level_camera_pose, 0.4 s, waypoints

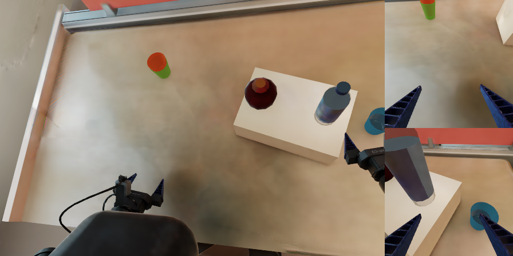R 299 812 220, -13 44 89, 99 3 13, 102. L -368 870 121, 21 55 81, 97 -3 -22, 103. Camera 993, -23 92 31, 97 24 0
R575703305487544589599503513102 L408718280521555581597497478103

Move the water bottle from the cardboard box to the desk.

R559671302476542587596500526103
